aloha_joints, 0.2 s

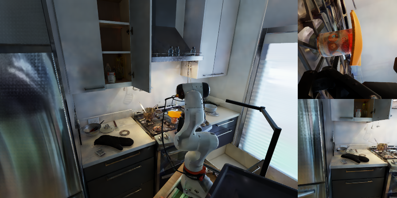R joints -47 25 -14 -133 149 114 -62, 409 -538 171, 84 -53 -13, 0 -24 97, 88. Camera -274 707 870, 64 -70 -33, -74 -68 0
[-0.827, 0.439, -0.245, -2.314, 2.604, 1.985, -1.080, 1.00]

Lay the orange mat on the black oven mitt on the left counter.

[-0.838, 0.462, -0.239, -2.279, 2.603, 1.973, -1.077, 1.00]
